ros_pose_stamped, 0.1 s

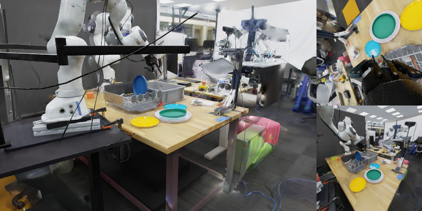R 624 143 274, 39 -28 -88, -86 23 -46, 30. Camera -220 -1120 476, 53 80 -28, 83 -56 0
pose: {position: {x: 0.6236, y: 0.1434, z: 0.2739}, orientation: {x: -0.573, y: 0.781, z: -0.237, w: 0.076}}
gripper: {position: 0.0300}

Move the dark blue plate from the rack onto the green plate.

pose: {position: {x: 0.6078, y: 0.1807, z: 0.2919}, orientation: {x: -0.595, y: 0.738, z: -0.301, w: 0.105}}
gripper: {position: 0.0301}
